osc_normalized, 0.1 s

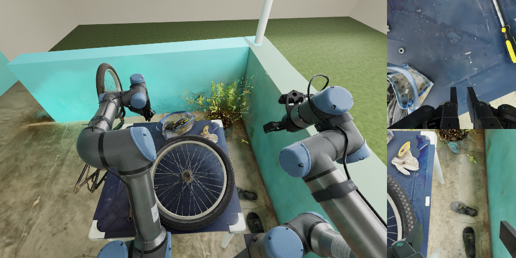R 375 -358 414, 46 1 -89, 3 -100 1, 87. L 749 268 163, 2 3 -100, 44 90 3, 14. Camera -88 15 969, 67 -4 -74, -7 -100 -2

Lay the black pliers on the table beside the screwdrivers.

[0.000, 0.000, 0.000, 0.000, 0.000, 0.000, -0.99, 0.020, -0.168, -0.008, 0.009, -0.006, -0.134, 0.69]
